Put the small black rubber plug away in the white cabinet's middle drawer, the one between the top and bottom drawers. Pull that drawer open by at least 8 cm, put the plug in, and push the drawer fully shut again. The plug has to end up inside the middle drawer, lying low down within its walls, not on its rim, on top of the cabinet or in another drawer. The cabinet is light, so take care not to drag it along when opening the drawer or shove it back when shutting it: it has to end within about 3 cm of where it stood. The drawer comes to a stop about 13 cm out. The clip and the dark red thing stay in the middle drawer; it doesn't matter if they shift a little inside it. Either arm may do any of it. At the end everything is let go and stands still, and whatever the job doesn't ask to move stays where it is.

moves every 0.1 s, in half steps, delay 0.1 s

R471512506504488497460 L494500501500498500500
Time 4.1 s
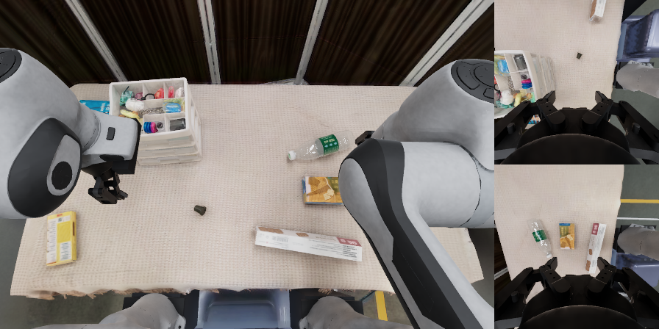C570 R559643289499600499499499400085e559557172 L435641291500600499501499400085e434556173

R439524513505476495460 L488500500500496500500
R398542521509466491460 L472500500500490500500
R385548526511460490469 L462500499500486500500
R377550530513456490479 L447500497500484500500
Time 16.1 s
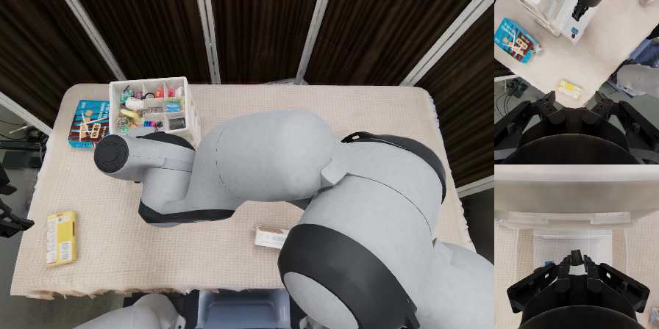C570 R438693313499597525600499509028e530572257 L383641274501600499563499423085e444558173

R500500500500500500515
R500498500500500500508
hold
hold
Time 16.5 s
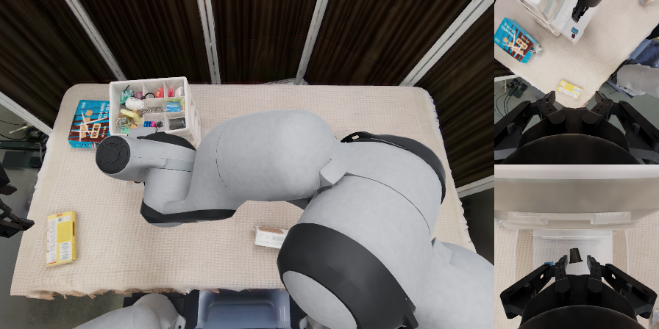C570 R438694314498597526600500509043e530571257 L383641274501600499563499423085e444558173

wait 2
R499474496
R501450494
R502420486
R505410477502502498500
R502438445508502499500
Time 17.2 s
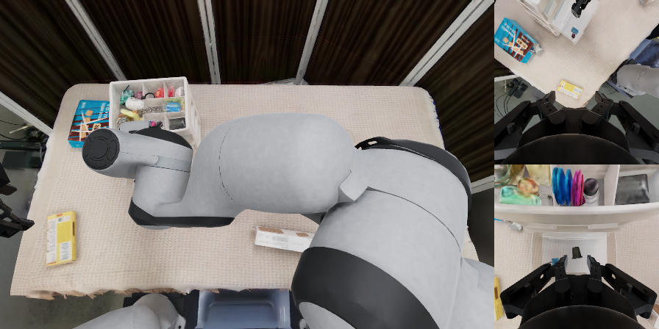C570 R437682312498596526600500509043e532566251 L383641274501600499563499423085e444558173

R500468417514500500500
R500506397518500501500
R501514405521500503500
R500544443514502502500
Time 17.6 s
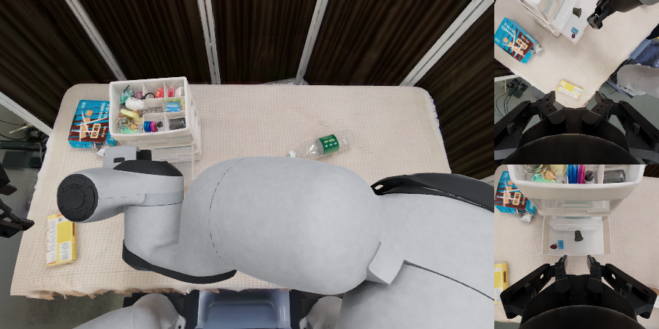C570 R437676295498593536600499509043e533559240 L383641274501600499563499423085e444558173

R500572474507502503500
R497564533
R493536566
R490502584
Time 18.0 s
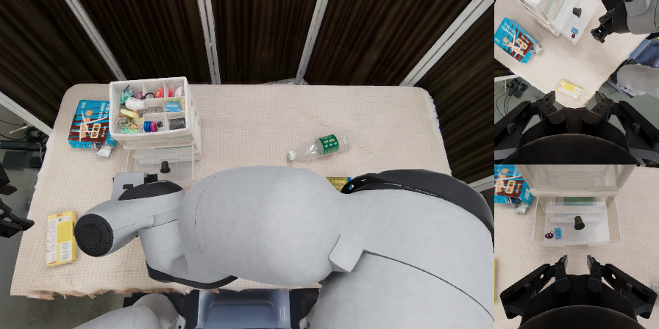C570 R437687293497592540600499508043e530562242 L383641274501600499563499423085e444558173

R488500574502498500500
R490502574
R493502578
R493502576
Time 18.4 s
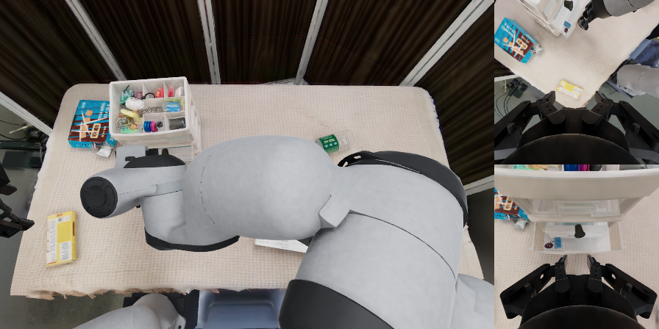C570 R435687309497591541600500508043e529566249 L383641274501600499563499423085e444558173

R492502572502500500500
R493502553
R495502537
R497500523
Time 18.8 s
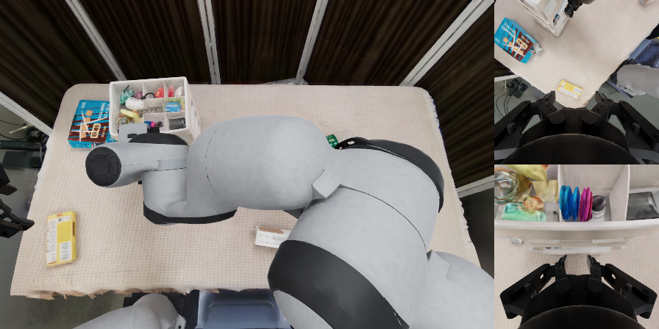C570 R434687321497591541600500508043e528571254 L383641274501600499563499423085e444558173

R499500518
R499500510
hold
hold
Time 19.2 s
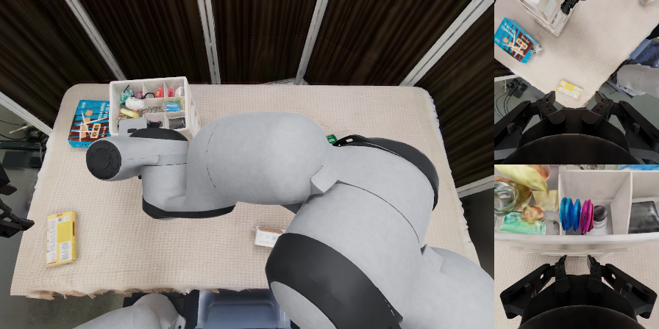C570 R434687324497591542600499508043e528572255 L383641274501600499563499423085e444558173

hold
R501484482500500500540
R502466459500500500540
R507448436500500500539
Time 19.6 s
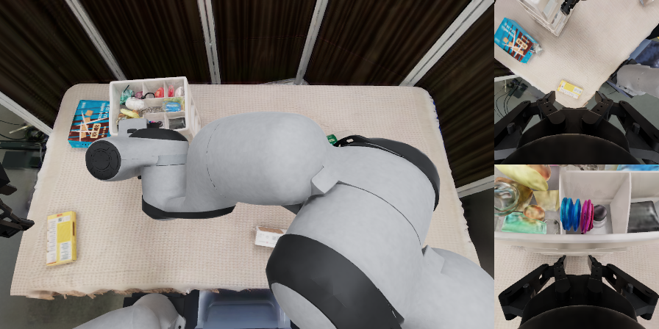C570 R434686323497591542600500508051e528570254 L383641274501600499563499423085e444558173

R510444430500500500530
R509460446500500500521
R507472463500500500512
R504488483
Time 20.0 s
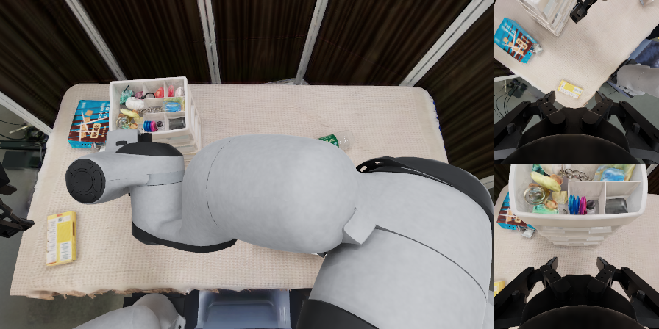C570 R435676311497591542600500508084e531563245 L383641274501600499563499423085e444558173

R503496493
hold
hold
hold
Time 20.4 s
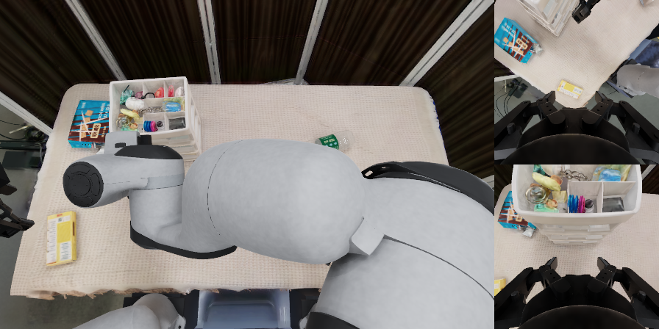C570 R435675310497591542600499508085e532562243 L383641274501600499563499423085e444558173

hold
hold
hold
hold
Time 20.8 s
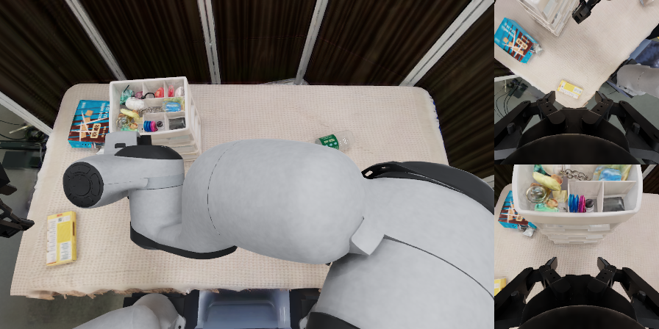C570 R435675309497591542600500508085e532562243 L383641274501600499563499423085e444558173

hold
hold
hold
hold
